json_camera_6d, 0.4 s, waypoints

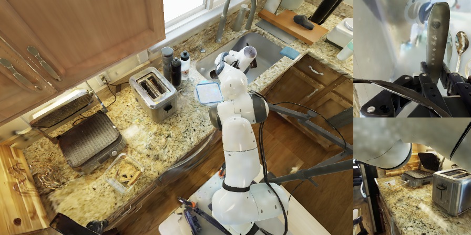R 406 -358 1192, 6 -6 100, 29 96 4, 21. Camera 938, 0 -46 -89
{"arm": {"position": [0.406, -0.358, 1.192], "rotation": [0.957, -0.282, -0.075, 0.285, 0.958, 0.038], "gripper": 0.021}}

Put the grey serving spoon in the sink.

{"arm": {"position": [0.397, -0.306, 1.281], "rotation": [0.895, -0.411, -0.173, 0.402, 0.912, -0.085], "gripper": 0.000}}
